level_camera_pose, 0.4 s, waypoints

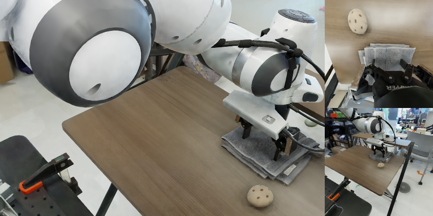R 236 613 602, -2 100 1, -65 -2 76, 88. Camera 629, 0 63 78, 100 0 0
R559653401498600501435498576088

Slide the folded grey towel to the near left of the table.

R545655412500600500437500577089
